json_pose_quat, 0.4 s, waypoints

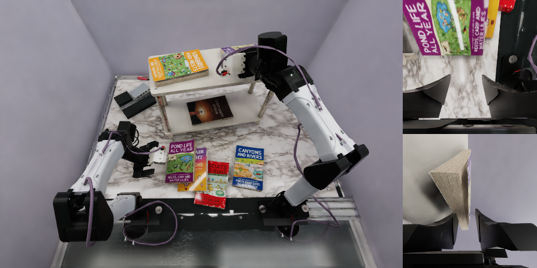R 458 -158 405, 90 17 -40, 39 9 92, 43. L 164 240 92, -3 -58 -81, -100 3 1, 80. Camera -110 43 851, 49 -1 -87, -1 -100 0
{"right": {"position": [0.458, -0.158, 0.405], "rotation": [0.351, 0.530, 0.648, 0.420], "gripper": 0.043}, "left": {"position": [0.164, 0.240, 0.092], "rotation": [0.223, 0.663, -0.684, 0.209], "gripper": 0.080}}

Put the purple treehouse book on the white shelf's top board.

{"right": {"position": [0.398, -0.175, 0.393], "rotation": [0.326, 0.552, 0.664, 0.384]}}
